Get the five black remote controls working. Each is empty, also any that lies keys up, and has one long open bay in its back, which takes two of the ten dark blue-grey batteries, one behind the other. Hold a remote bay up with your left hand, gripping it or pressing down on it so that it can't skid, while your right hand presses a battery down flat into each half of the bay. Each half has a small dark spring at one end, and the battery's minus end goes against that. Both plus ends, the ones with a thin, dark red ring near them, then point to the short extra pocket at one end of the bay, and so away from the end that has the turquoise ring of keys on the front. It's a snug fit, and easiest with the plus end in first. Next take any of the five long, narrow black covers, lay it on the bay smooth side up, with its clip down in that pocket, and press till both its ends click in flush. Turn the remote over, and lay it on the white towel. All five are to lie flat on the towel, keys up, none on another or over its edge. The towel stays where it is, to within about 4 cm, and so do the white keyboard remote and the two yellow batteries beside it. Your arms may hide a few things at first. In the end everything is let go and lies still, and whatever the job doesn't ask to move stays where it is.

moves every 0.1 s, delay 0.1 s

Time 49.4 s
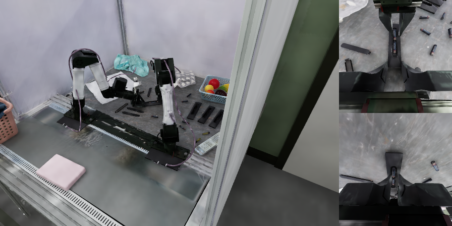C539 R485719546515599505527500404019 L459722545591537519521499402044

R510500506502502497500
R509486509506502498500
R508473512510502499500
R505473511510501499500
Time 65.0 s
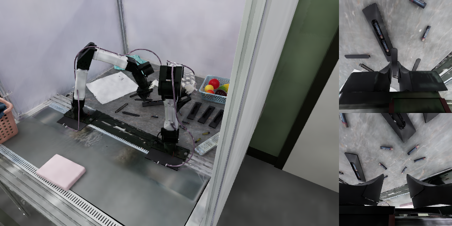C539 R508704507516598510540502408069 L463711541538593499488504401017

L524489531498480499490
L523491529498481499490
L524493529498481498490
L516493522499486498490
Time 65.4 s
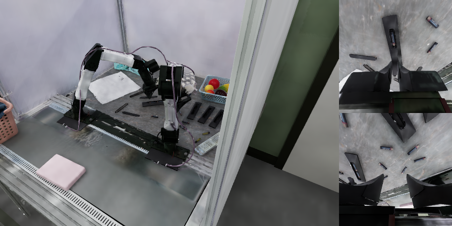C539 R508704507516598510540502408069 L471711549537593504505502400017

L511493519499488499490
L511491517500489498490
L515490518500490497490
L514491518500490497490
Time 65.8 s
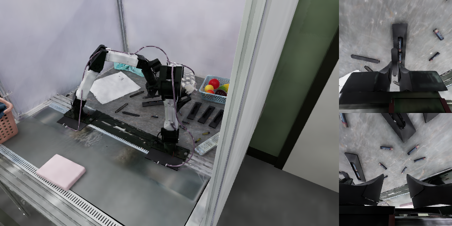C539 R508704507516598510540502408069 L474712553536593507516501401017

L511492516500491498490
L510491515500492498490
L509490514501493498490
L509490514501493498490
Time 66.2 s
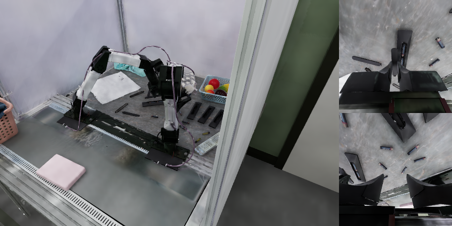C539 R508704507516598510540502408069 L477714555536593509522500402017

L509490515501493498490
L506489513500494498490
L504489511500496498490
L502488509501497498490
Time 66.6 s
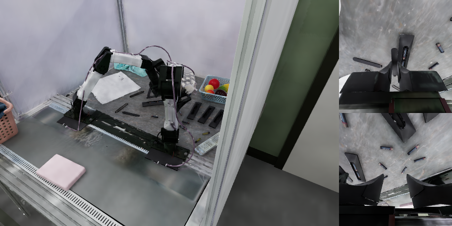C539 R508704507516598510540502408069 L478714557536593510526500403017

L503487508501497498490
L504487508501498498490
L504487507501498497490
L504489507501498497490
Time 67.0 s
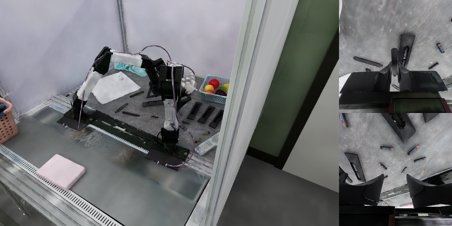C539 R508704507516598510540502408069 L479713557536593510527500404017

L500494505
L501495503
L501495501
L502495500
